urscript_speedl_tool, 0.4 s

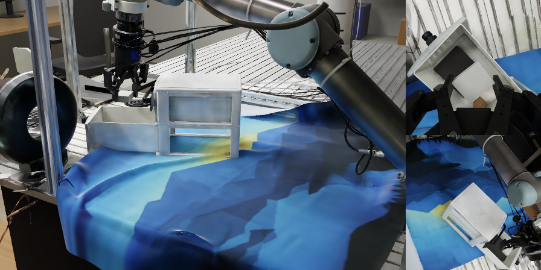R -226 420 1342, -13 98 13, 73 0 69, 64. Camera 564, 0 37 93, 100 -1 0

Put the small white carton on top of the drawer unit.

speedl(in_tool([-0.031, 0.074, -0.183, 0.10, 0.00, -0.57]), a=5)
rq_move(69)
